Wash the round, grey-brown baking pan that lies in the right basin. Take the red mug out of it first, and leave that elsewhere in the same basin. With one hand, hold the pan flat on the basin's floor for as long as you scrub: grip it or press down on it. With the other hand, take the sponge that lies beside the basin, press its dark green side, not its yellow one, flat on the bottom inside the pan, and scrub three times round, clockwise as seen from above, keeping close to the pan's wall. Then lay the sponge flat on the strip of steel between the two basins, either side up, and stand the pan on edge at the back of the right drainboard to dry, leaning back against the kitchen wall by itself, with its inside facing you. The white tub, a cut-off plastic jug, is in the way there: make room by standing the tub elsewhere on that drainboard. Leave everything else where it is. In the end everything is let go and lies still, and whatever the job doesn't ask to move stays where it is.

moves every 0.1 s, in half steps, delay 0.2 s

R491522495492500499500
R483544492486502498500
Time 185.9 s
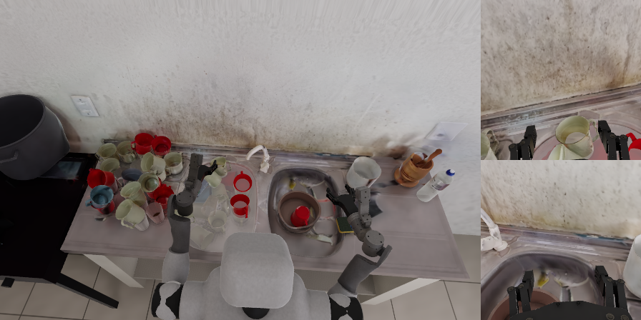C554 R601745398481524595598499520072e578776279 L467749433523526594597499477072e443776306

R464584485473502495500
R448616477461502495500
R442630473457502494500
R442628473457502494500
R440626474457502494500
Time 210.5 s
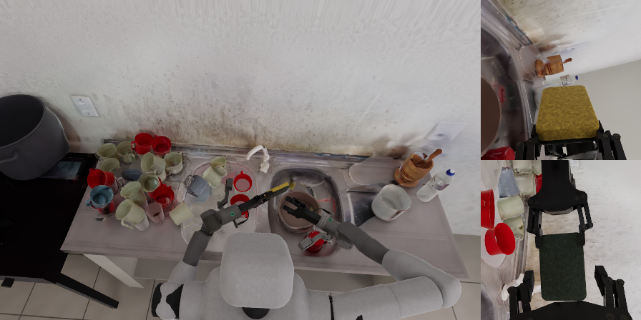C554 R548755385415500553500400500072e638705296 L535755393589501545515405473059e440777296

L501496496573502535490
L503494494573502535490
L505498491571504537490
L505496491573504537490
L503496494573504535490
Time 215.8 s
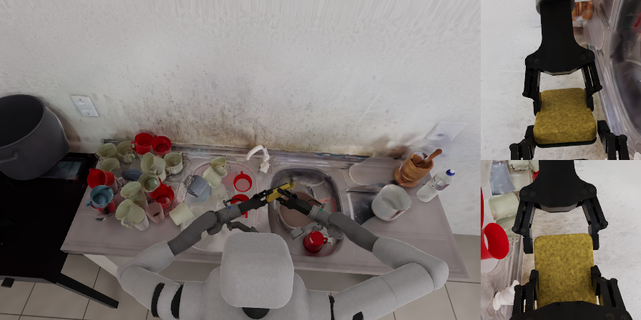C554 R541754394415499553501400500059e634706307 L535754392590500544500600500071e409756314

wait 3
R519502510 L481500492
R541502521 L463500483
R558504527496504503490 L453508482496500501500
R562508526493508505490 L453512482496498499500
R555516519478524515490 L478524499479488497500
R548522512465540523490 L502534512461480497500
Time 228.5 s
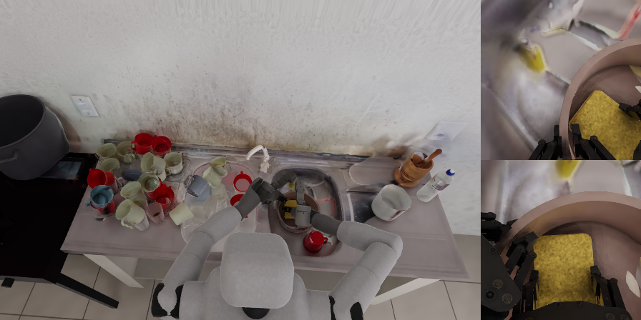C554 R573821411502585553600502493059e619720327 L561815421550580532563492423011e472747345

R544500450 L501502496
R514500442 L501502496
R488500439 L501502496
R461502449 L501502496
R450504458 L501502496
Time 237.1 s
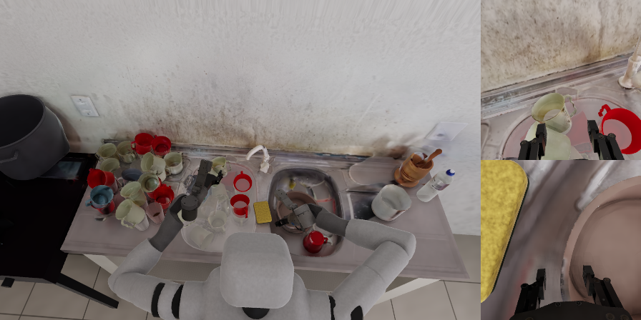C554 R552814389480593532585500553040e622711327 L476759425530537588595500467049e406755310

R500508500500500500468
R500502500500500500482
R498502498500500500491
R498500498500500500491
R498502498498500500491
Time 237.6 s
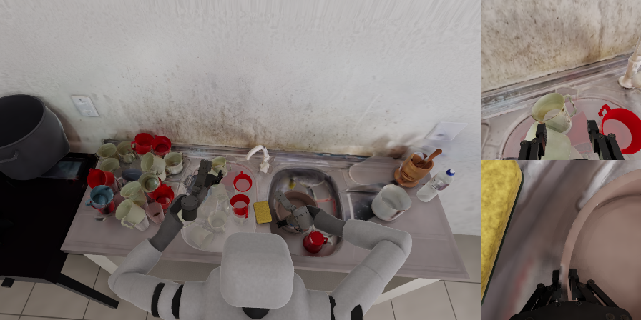C554 R553817390481593532585499553010e621713328 L476759425530537588595500467049e406755310

hold
hold
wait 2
R500480500
R500458502
R499418510
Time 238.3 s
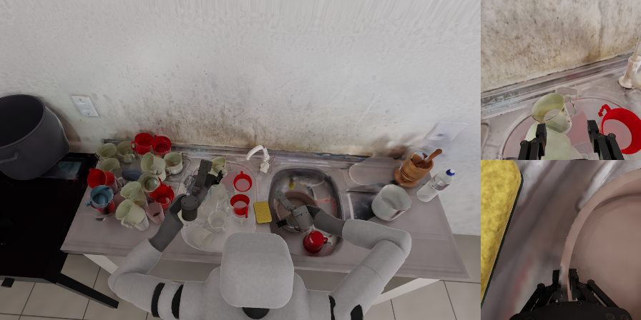C554 R552816389481593531585500553010e621711328 L476759425530537588595500467049e406755310

R501386520
R504368534508500501492
R509368535508500501492
R533382550517514506492
R556392569526528511492
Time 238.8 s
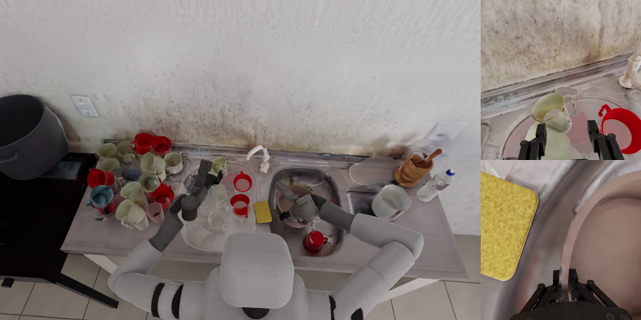C554 R553792391480594529584502554009e625703323 L476759425530537588595500467049e406755310

R583416580530538514492
R590430589535542518492
R600440588535544518492
R602440587533546518492
R606442587533546518492
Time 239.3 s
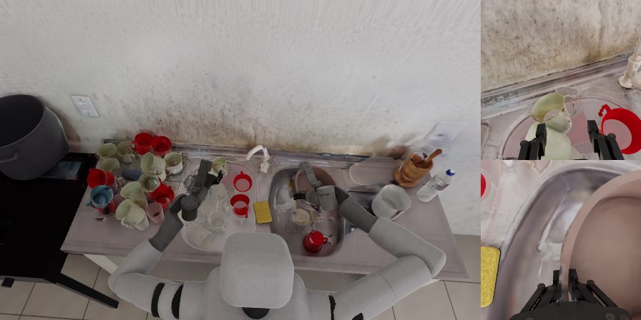C554 R570772410480580557597505525009e632700312 L476759425530537588595500467049e406755310

R606444585533546518492
R612448580533546518492
R613450578533544518492
R617454575533544518492
R617458573531544518492
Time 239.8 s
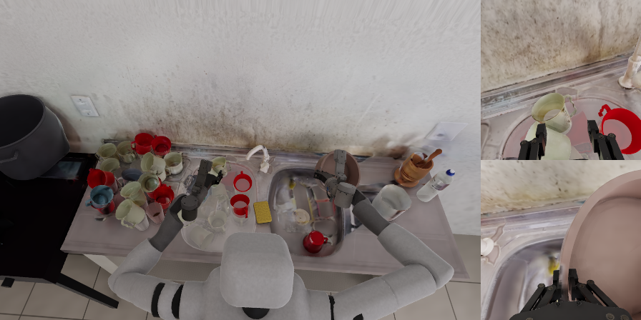C554 R593760429494560580598519493009e634703307 L476759425530537588595500467049e406755310

R616462569531544518492
R618462569533544518492
R608476556528540514492
R595490544524534513492
R583504533522530511492
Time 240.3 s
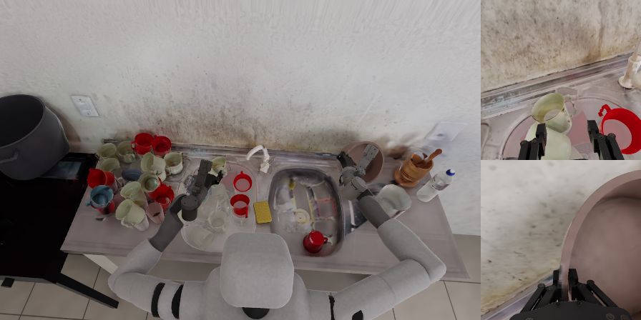C554 R625751448523535591582543463009e632707312 L476759425530537588595500467049e406755310

R580512526522528511492
R565516520517522510492
R556514515513520506492
R531502508506512503492
R511494505e498512500
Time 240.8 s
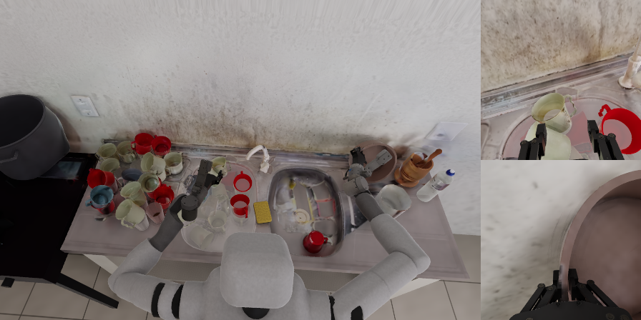C554 R641754453538525589569557455009e628713318 L476759425530537588595500467049e406755310

R504490501e501510496
R506494499
R506494499
R506492501
R506492501
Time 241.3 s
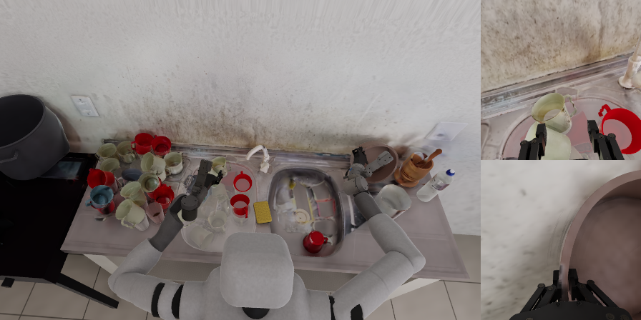C554 R643755454541524588567558454009e627715320 L476759425530537588595500467049e406755310

R504494499
hold
hold
hold
hold
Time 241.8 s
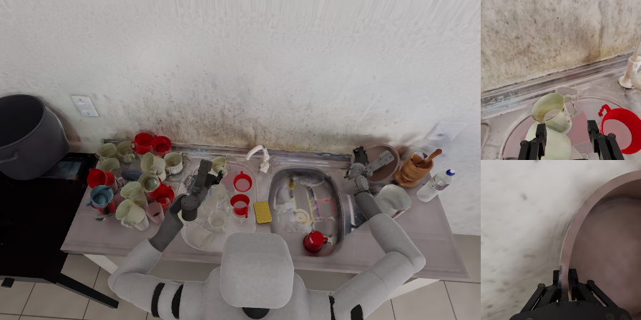C554 R644754454541523588567558454009e626716320 L476759425530537588595500467049e406755310

hold
R499512506500502498492
R496522515501504496492
R492530517
R494532515500504498492
R499524508
R497522504
R500512500
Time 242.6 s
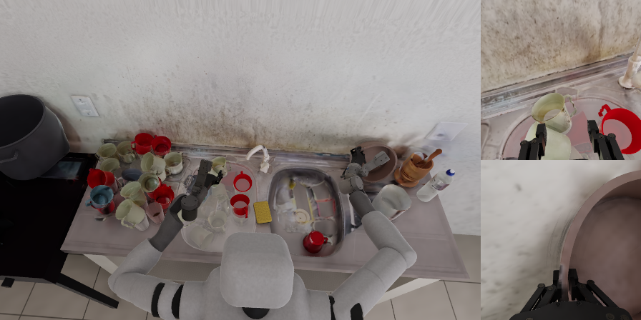C554 R643759457545521587566557452009e623718324 L476759425530537588595500467049e406755310

R500506500
R500506500498500500534
R498506500498498500534
R498506500498498500527
R500504500498500500508
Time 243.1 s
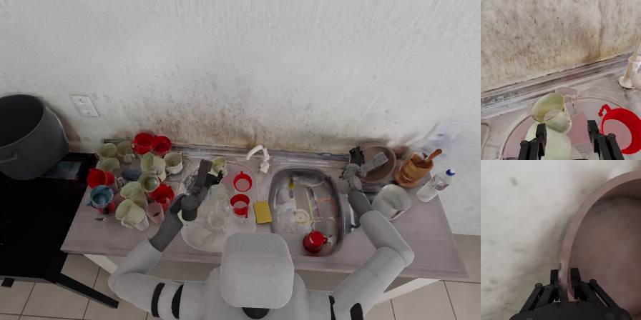C554 R643760458545521587567557452034e622719325 L476759425530537588595500467049e406755310

R500504500
Re499510496
Re499510496
R500506498
hold
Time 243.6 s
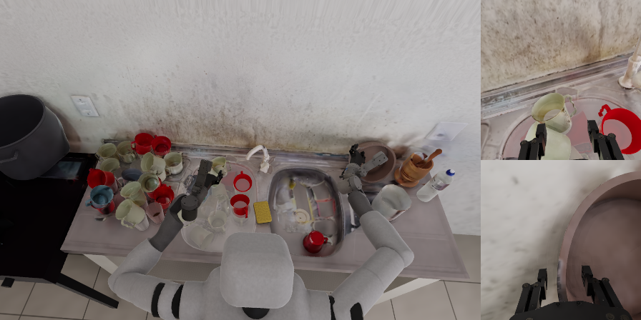C554 R643760458545522587567557452041e622720324 L476759425530537588595500467049e406755310

hold
hold
hold
hold
hold
